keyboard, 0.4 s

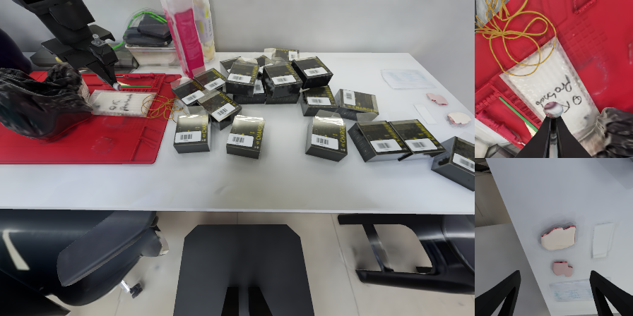R 580 217 277, 2 99 17, -99 -1 14, 71. L -303 225 336, -1 100 0, -59 -1 -81, 6. Base. Camera 299, 0 87 49, 100 0 0

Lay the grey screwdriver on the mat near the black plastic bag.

L> d1 s46 e17 x6
